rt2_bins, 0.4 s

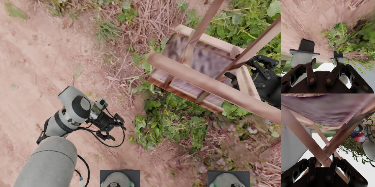R 576 -110 595, 54 84 0, -84 54 0, 55. L 297 275 221, -62 -58 -53, 67 -74 2, 76. Camera 487 145 1055, 3 3 -100, -1 -100 -3

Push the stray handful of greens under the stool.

0 128 128 128 128 128 128 210 128 128 128 128 128 128 38
